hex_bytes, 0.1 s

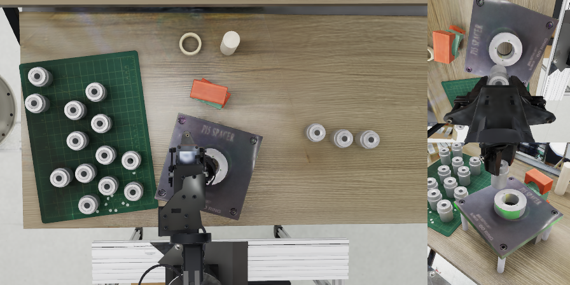R -7 701 -65, -1 100 0, 0 0 -100, 30. Camera 866, 5 100 -5, 100 -5 0

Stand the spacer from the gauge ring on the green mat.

7627C684C7E48097D9FFF
